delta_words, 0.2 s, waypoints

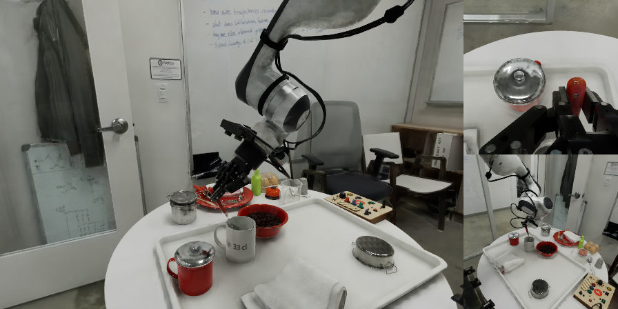R -47 254 570, -68 69 -26, -38 -3 92, 17. Camera 446, 0 25 97, 100 1 0

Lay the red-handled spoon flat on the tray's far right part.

R right 3 up 72 near 12 tipnear 1 ccw 1 tipright 2 close 17
